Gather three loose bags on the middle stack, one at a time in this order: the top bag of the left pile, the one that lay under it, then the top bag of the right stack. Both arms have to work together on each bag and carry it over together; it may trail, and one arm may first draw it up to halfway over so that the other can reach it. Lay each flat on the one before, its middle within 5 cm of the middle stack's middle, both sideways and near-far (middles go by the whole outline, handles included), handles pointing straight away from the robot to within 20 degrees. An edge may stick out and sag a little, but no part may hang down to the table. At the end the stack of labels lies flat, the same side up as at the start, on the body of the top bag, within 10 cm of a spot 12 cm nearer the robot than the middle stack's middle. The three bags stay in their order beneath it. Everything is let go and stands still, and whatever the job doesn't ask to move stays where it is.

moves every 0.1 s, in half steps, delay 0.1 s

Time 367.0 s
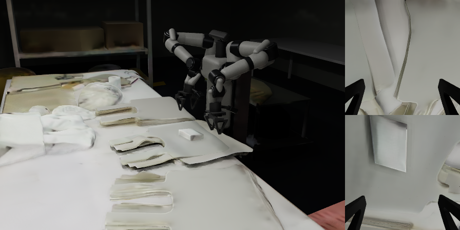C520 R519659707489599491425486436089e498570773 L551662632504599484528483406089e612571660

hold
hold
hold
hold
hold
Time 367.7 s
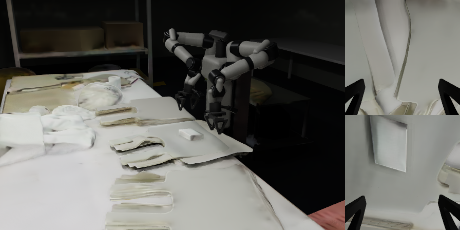C520 R519659707489599491425486436089e498570773 L551662632504599484528483406089e612571660

done
